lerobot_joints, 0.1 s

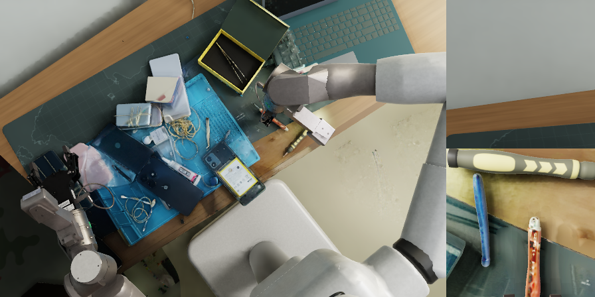R joints 106 53 -125 -104 -28 -53 51, 372 -245 37, 1 0 -100, -24 97 0, 26. L joints -10 11 1 -116 -11 52 -5, 573 226 198, 95 -17 -28, -18 -98 1, 70. Camera 288 -21 1093, 8 -7 -99, -62 -79 0
{"right_j1.pos": 106.4, "right_j2.pos": 53.4, "right_j3.pos": -125.3, "right_j4.pos": -104.0, "right_j5.pos": -28.0, "right_j6.pos": -52.8, "right_j7.pos": 51.5, "right_grip.pos": 37, "left_j1.pos": -10.1, "left_j2.pos": 11.5, "left_j3.pos": 0.7, "left_j4.pos": -116.4, "left_j5.pos": -11.2, "left_j6.pos": 52.3, "left_j7.pos": -5.1, "left_grip.pos": 100}

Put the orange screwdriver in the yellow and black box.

{"right_j1.pos": 103.0, "right_j2.pos": 52.8, "right_j3.pos": -125.1, "right_j4.pos": -102.9, "right_j5.pos": -31.1, "right_j6.pos": -51.5, "right_j7.pos": 49.4, "right_grip.pos": 24, "left_j1.pos": -10.1, "left_j2.pos": 11.5, "left_j3.pos": 0.7, "left_j4.pos": -116.4, "left_j5.pos": -11.2, "left_j6.pos": 52.3, "left_j7.pos": -5.1, "left_grip.pos": 100}
